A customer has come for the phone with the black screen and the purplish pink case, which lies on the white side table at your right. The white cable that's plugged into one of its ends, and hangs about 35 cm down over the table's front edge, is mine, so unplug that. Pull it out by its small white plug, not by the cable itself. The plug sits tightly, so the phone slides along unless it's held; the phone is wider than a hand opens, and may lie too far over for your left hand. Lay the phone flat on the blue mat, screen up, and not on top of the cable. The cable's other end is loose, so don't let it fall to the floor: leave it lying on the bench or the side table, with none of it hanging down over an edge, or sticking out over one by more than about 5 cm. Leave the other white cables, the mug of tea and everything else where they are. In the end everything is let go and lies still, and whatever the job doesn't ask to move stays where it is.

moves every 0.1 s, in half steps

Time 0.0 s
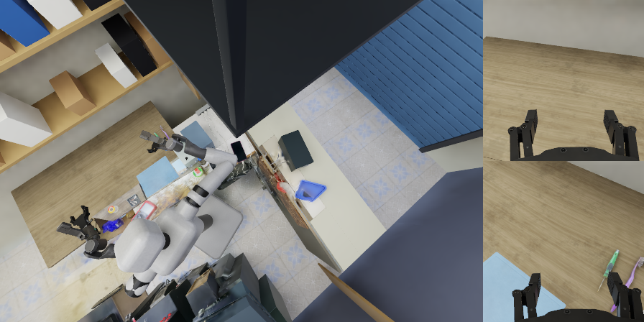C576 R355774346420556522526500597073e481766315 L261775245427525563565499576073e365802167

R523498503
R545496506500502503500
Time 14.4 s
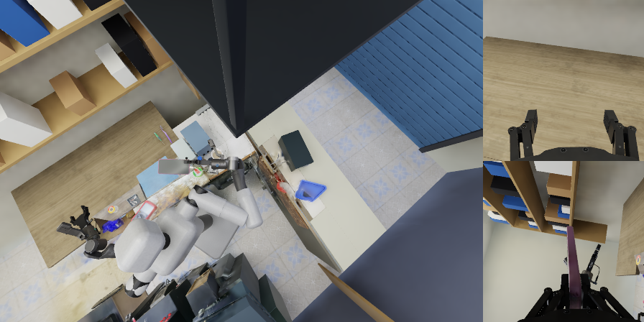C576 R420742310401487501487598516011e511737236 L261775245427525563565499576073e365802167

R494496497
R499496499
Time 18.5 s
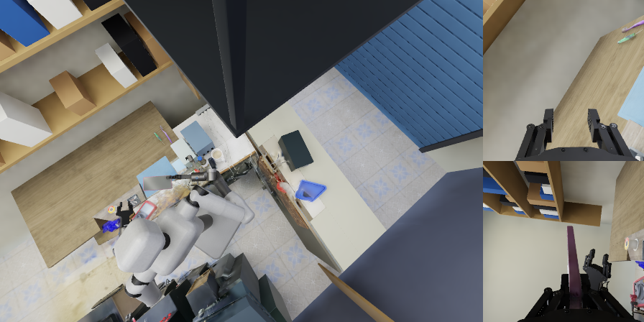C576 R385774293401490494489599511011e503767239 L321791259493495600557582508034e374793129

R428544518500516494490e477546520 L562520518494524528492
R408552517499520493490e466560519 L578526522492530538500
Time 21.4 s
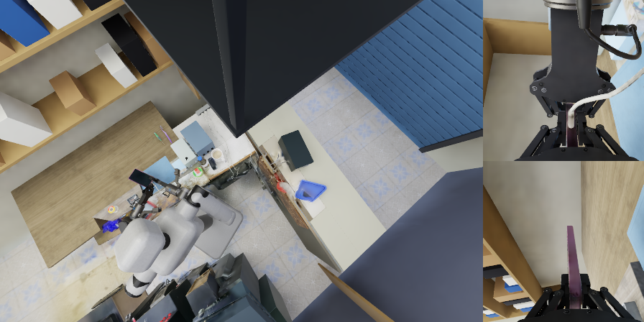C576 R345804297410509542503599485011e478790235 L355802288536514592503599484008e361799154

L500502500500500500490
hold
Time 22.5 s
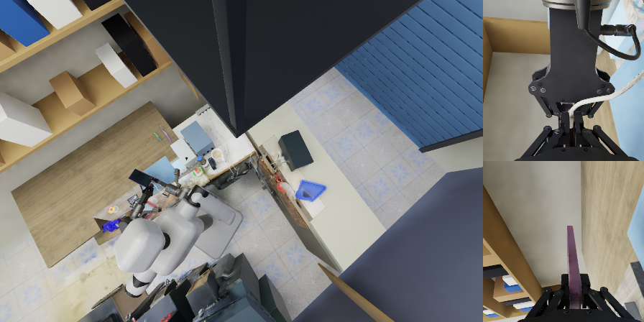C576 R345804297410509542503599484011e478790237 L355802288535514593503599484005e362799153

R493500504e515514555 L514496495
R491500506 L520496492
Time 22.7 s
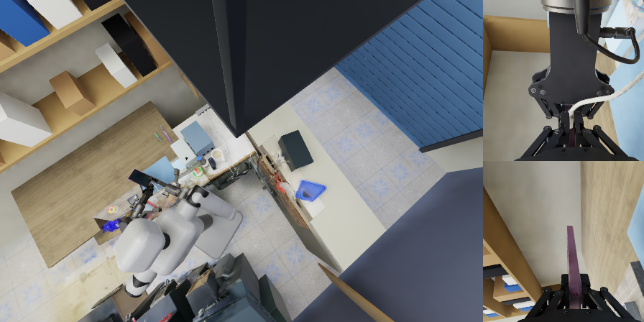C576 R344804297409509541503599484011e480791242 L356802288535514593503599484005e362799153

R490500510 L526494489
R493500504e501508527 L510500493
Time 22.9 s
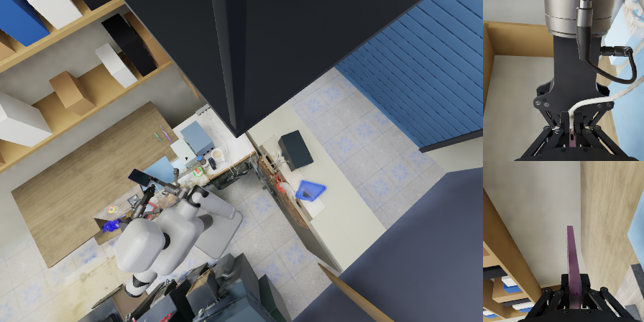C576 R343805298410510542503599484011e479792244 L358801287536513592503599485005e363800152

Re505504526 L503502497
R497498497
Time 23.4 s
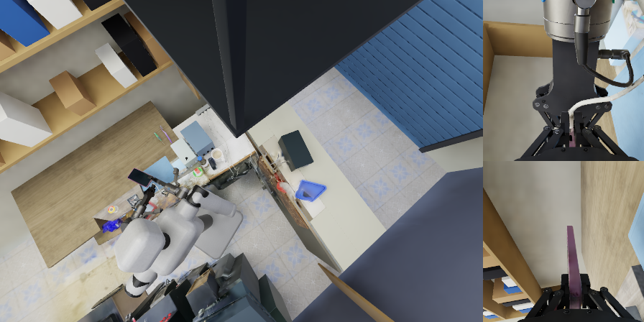C576 R343805298410509542503599485011e480793246 L358801287536514592503599485005e363799151

R503512500500502497490 L486504480489490489496
R506524500500502492490 L469506460480480477496
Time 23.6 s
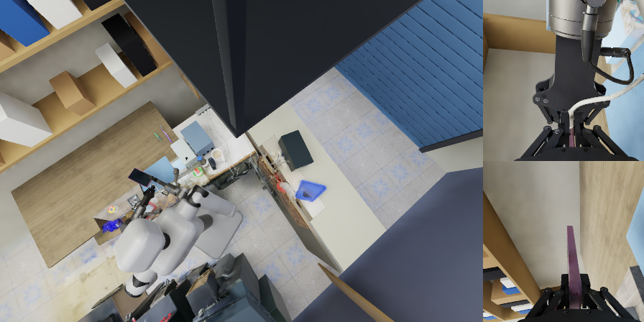C576 R343806298410511542505599485011e480793246 L356802284532517593510597479005e364799149

R508542500500504483490e507502521 L461506454476474473496
R511554500500506477490e507502527 L459510459475470471496
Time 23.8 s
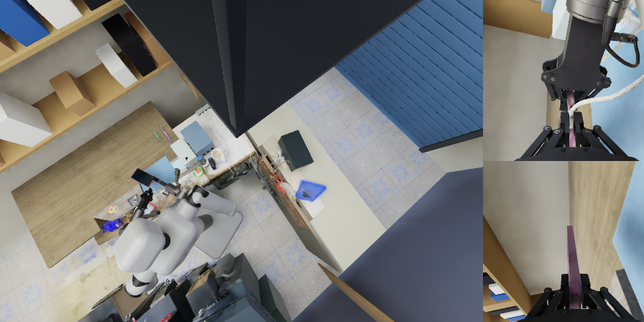C576 R345811299412517544512598484011e480793248 L352803280524522594522593472005e366798144

R509558497500504477490 L458510466473468470496
R510556499500504477490 L458512471472468466496
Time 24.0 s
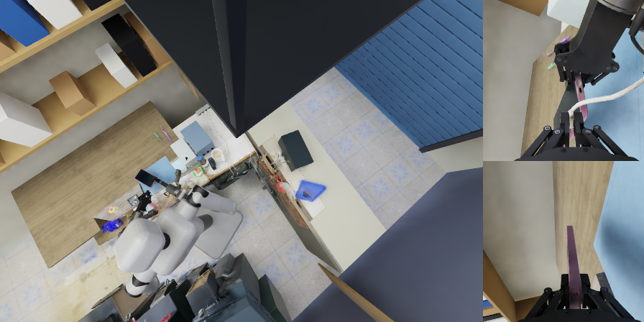C576 R346817299415525546520597484011e480793249 L347805276516530594537587466005e368798142

R510548502500506480490 L463514477472468466496
R506536500499504484490e496506518 L468520481472466466496
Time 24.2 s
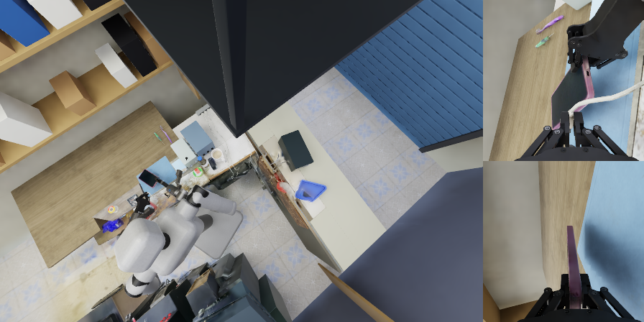C576 R347822299417531547526595484011e480793250 L343808274509539592552577462005e370798142

R503526500499502490490e498506524 L479528484474468464496
R501516499501500493490 L489534489475468466496
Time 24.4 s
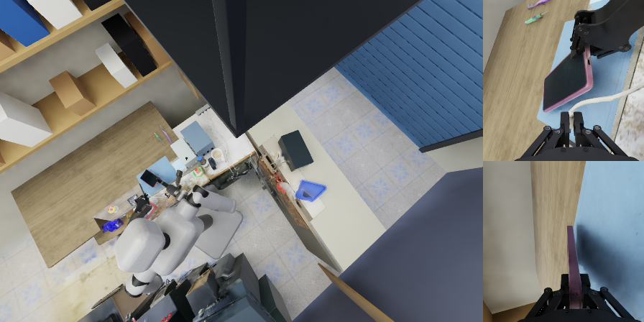C576 R347825299419534548529594483011e480794252 L341811272503548588566565462005e372799144

R501514499496500487514 L497546494474470467496
R501512499489500480514 L509554497474470467496
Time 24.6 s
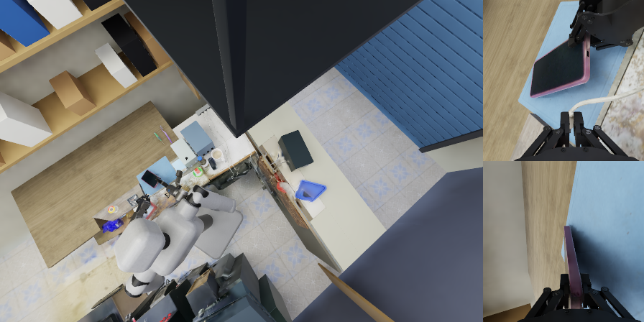C576 R348827299421540547535592481017e479794252 L341817271499557582577553464005e374801146

R499506501488502479528 L510558499474470467496
R494500503487502481520e476516527 L513560499475472466496
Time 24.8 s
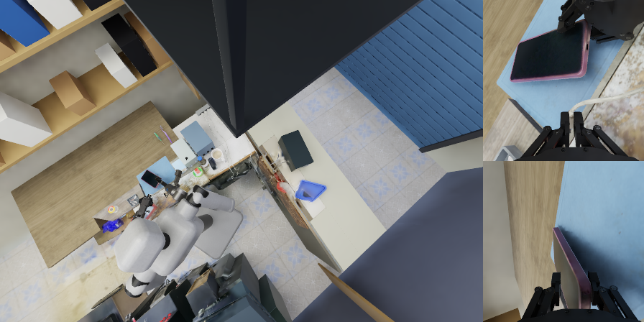C576 R348828299425549545542587476035e477796254 L342823270498565576587539469005e376802150

R494500503489500483528e476516532 L510552502479476473496
R494500503492498483519 L507544501482480479496
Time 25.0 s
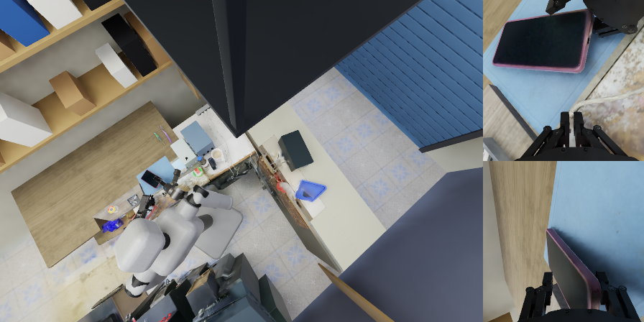C576 R347829299429556543548583472052e474797257 L343829270498571571592529474005e378803153

R499500501492500486525 L507530501487486484496
R499496499493500490516 L503520503492490489496
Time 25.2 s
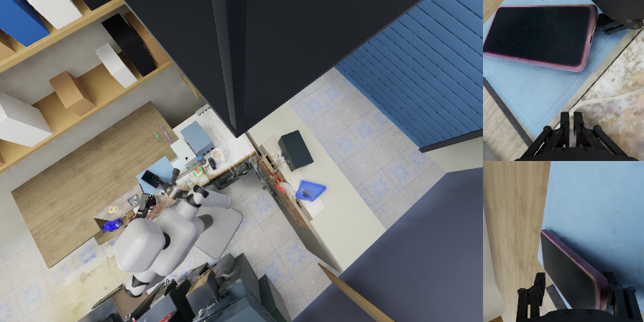C576 R347829299432560541552580470067e472798258 L343832270498574568595523478005e378803155

R499496499496500496509 L503510503496494493496
Re498502510 Le489498500
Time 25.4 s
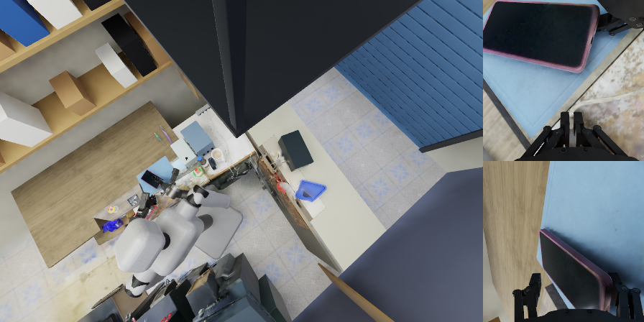C576 R347829299432561540553579469072e471799258 L344832270499574567596521479005e378803156

Re501500510 Le487498498
hold
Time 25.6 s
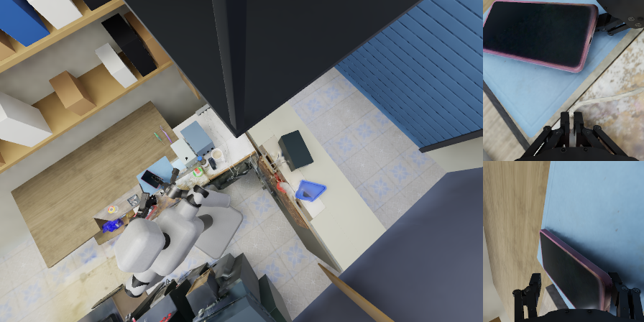C576 R347828299432561540553579469072e471799259 L344832270499575567596521479005e377803156

hold
hold
R507500496
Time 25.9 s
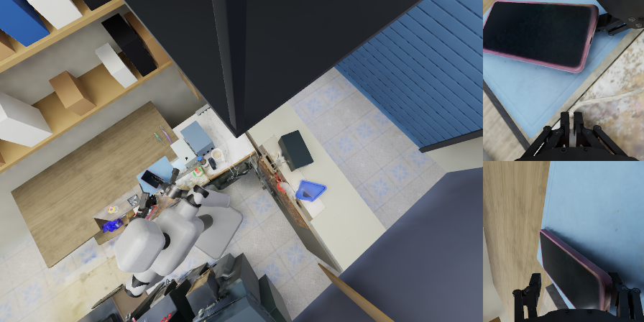C576 R347828299432561540553579469072e471799259 L344832270498574567596521479005e377803156

R513500493
R520502489
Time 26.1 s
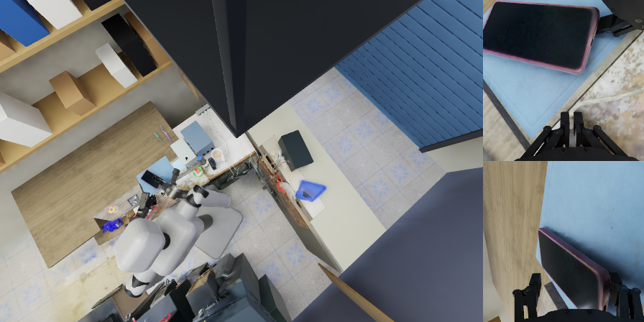C576 R349828298432562540553579469072e473798258 L344832270498574567596521479005e377803156

R524502488
R526502486
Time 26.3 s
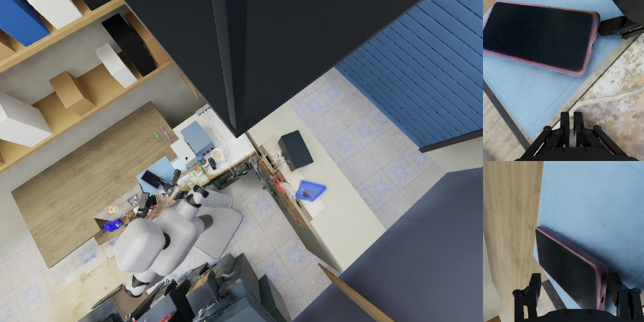C576 R351828296432561540553579469072e475797258 L344832270499574567596521479005e377803156

R524500488
R521502488
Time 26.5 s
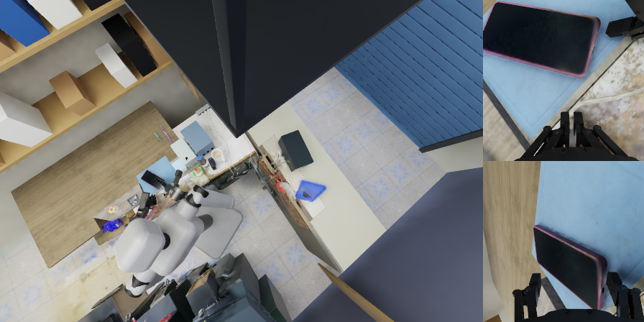C576 R353828295432561540553579469072e478796257 L344832270498574567596521479005e377803156

R517502489
R511490494503498503500
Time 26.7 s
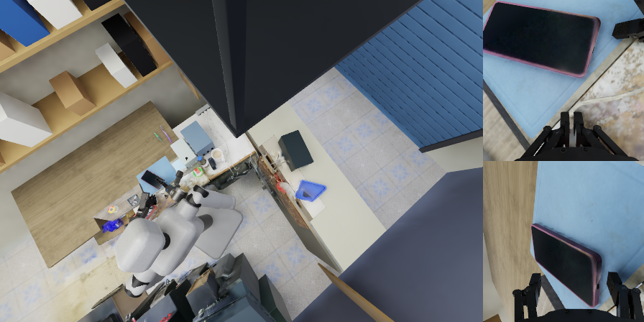C576 R355828294432561540553579469072e479795257 L344832270498574567596521479005e377803156

R506478500506496509500
R504464504508492514500
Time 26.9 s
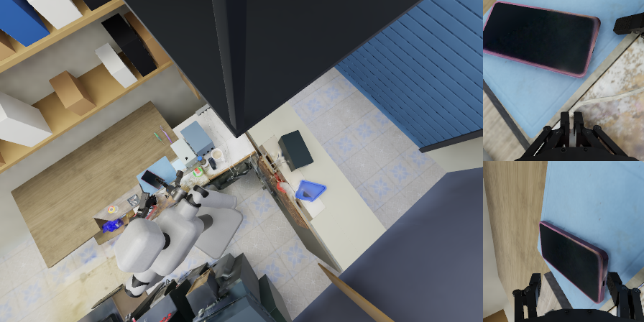C576 R355824294428557540550582472072e482793257 L344832270498574567596521479005e377803156

R504454507510490516500
R503448523508484514500
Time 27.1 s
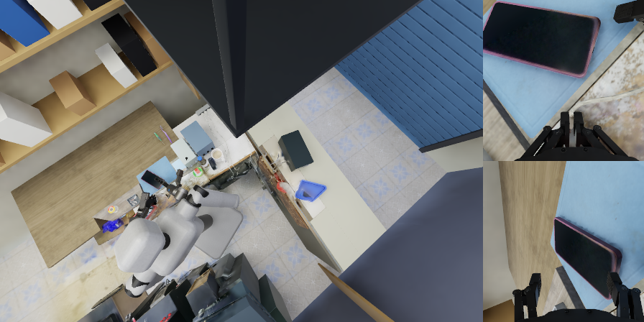C576 R355819295423551538546586477072e485791260 L344832270498574567596521479005e377803156

R500448537506478511500
R496446562506474506500
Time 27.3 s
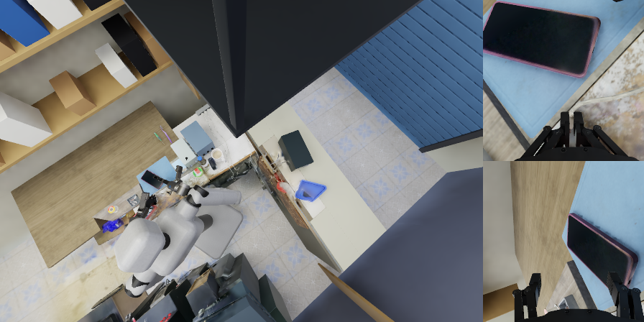C576 R354814298418548531545588482072e488789266 L344832270498574567596521479005e377803156

R492448575506470503500
R489450578507474501500
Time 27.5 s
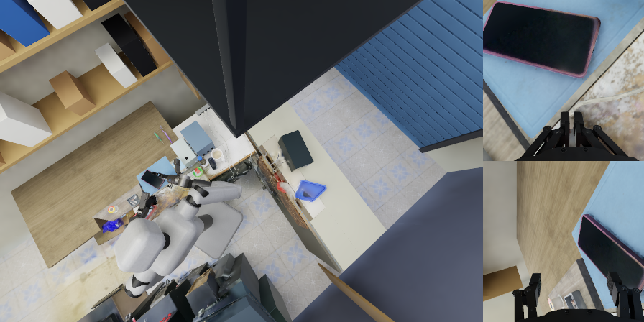C576 R353809305414547521545588488072e488788275 L344832270498574567596521479005e377803156

R492462569504478499500
R494474551503484500500
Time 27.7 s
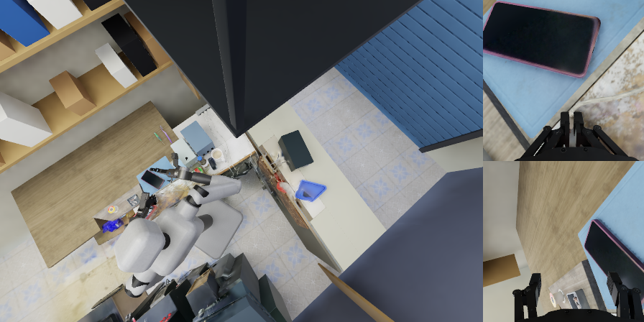C576 R352805310413547515546588492072e487787281 L344832270498574567596521479005e377803156

R497480542503490500500
R500492520
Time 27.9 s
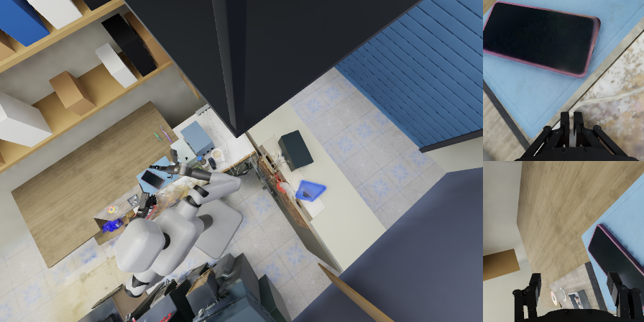C576 R352804313412547512546588494072e487786284 L344832270498574567596521479005e377803156

R501498513
R501504504
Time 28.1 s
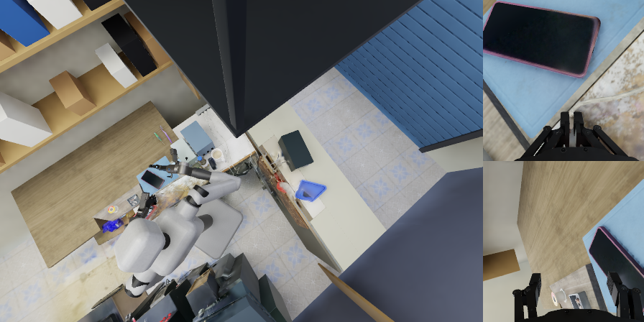C576 R352803314412547512546588494072e487786285 L344832270498574567596521479005e377803156

R501504501
R501502501
hold
L500500500500500500527
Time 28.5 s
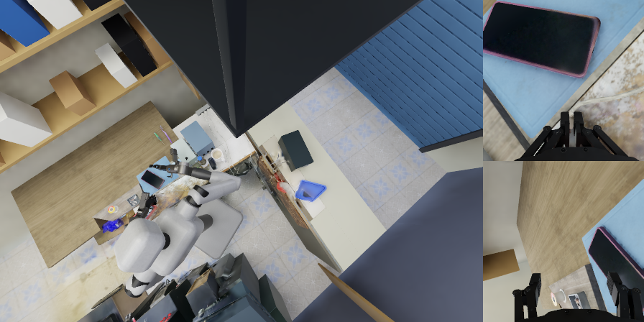C576 R352803314412547512546588494072e487786285 L344832270498574567596521479008e377803156

L500500500500500500527
L500500500500500500520
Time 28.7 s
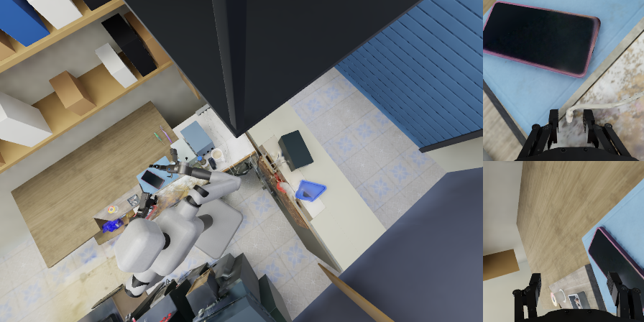C576 R352803314412547512547588494072e487786285 L344832270498574567596521479029e377803156

hold
hold
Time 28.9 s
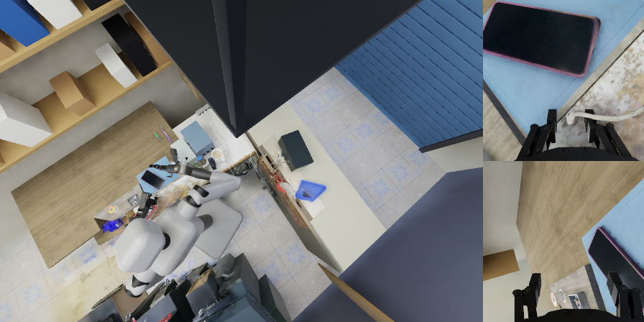C576 R352804314413547512547588494072e487786285 L344832270498574567596521479031e377803156

hold
hold
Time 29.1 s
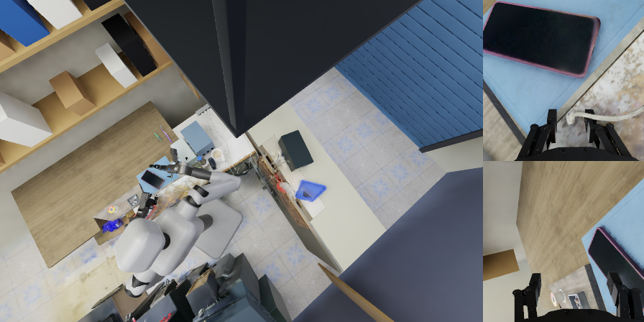C576 R352804314413547512547588494072e487786285 L344832270498574567596521479031e377803156

L499492499
L497484497
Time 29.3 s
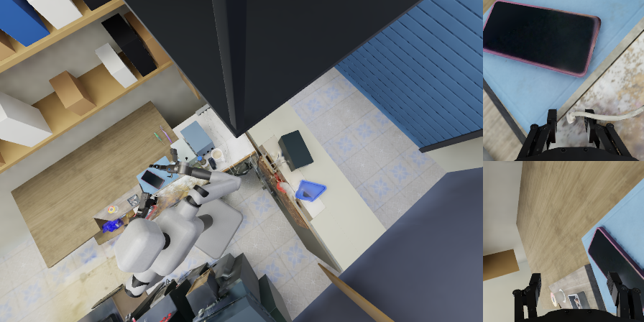C576 R352804314413547512547588494072e487786285 L343832270499575566596520479031e376803156

L493468493501502501509
L489458489504502501509
